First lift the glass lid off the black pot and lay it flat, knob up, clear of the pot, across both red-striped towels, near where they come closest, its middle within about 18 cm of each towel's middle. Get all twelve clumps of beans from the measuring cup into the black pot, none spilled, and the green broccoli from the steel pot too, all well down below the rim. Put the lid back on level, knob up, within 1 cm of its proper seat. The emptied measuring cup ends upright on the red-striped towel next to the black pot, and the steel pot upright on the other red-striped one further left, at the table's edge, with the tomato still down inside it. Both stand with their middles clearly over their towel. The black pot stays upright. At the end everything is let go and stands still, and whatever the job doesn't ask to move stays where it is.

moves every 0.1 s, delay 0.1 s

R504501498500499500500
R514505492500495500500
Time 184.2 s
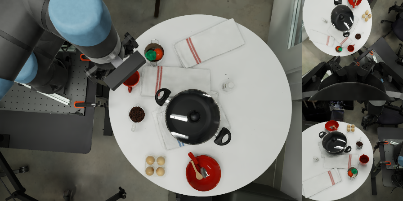C586 R479647285502600499426501432085

R531511484500489500500
R550520474500481501500
R569531464500473501500
R586545456500467501500
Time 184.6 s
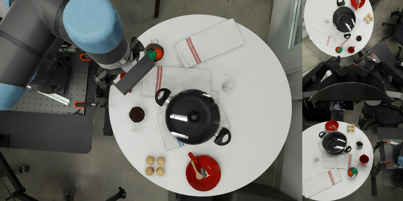C586 R485649282502600499432500427085

R599560451500461501500
R579552461500469501500
R583565460500466501500
R585578460500464501500
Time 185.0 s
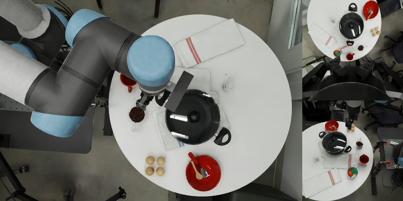C586 R504659272502600499452500412085

R591596458500460502500
R572580467500468501500
R570590469501466501500
R564597472501466501500
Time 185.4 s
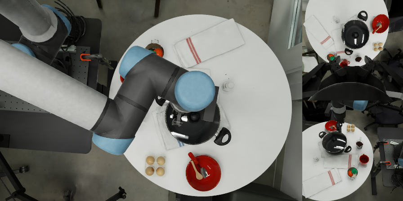C586 R525677263501600499480499402085

R561604474501466501500
R555604477501467501500
R545594483500472501500
R532573488500478501500
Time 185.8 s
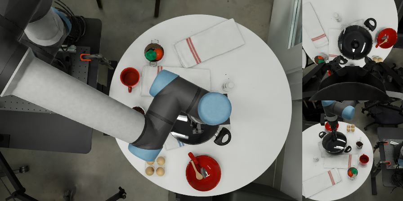C586 R540699256501600500507500400085

R520549494500486501500
R510530497500492501500
R505516499500496501500
R502509500
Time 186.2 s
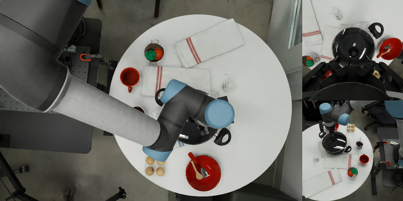C586 R547715253500600500524500403085

R500505500
R500503500
R499502500
hold
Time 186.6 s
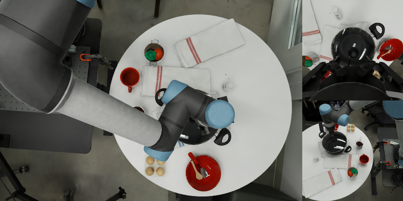C586 R548717253500600500525500403085

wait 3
R501512499
R503534497
R504546496
R503541496
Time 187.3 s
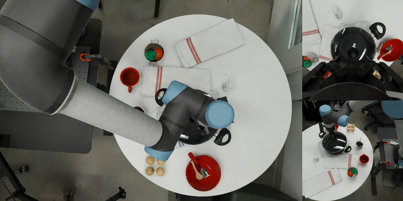C586 R548720252500600500526500403085

R501530497
R500518498
R499509499
R498505499
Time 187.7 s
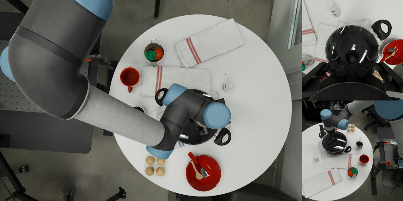C586 R549728252500600500526500403085

R498503499
R498502499
hold
hold
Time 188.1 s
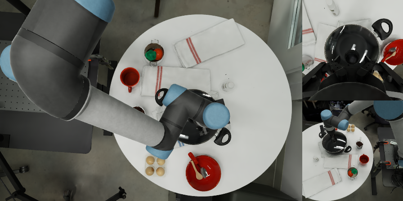C586 R549729252500600500526500403085

hold
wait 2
R501499501500500499460
R501499501500500499460
R501499501500500499460
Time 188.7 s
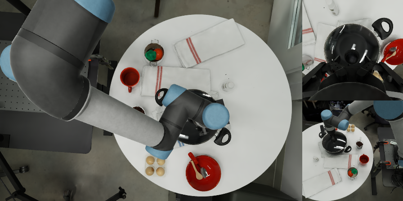C586 R549729251500600500526500403085

hold
R501499501500500500460
R501498500500500500460
R501498500500500500460
